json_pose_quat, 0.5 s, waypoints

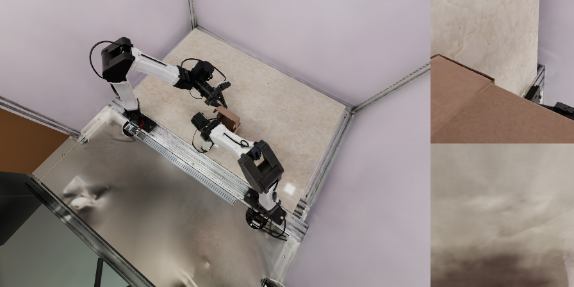R 170 -11 35, 42 6 -91, 5 99 9, 65. L 270 16 139, 0 -91 -42, -2 -42 91, 0. Camera -81 -171 819, 24 17 -96, 57 -82 0
{"right": {"position": [0.170, -0.011, 0.035], "rotation": [0.212, 0.035, 0.976, 0.037], "gripper": 0.065}, "left": {"position": [0.270, 0.016, 0.139], "rotation": [0.540, 0.842, -0.006, 0.006], "gripper": 0.000}}

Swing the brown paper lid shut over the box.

{"right": {"position": [0.170, -0.011, 0.037], "rotation": [0.213, 0.034, 0.976, 0.039], "gripper": 0.066}, "left": {"position": [0.269, 0.016, 0.136], "rotation": [0.537, 0.844, -0.003, 0.003]}}
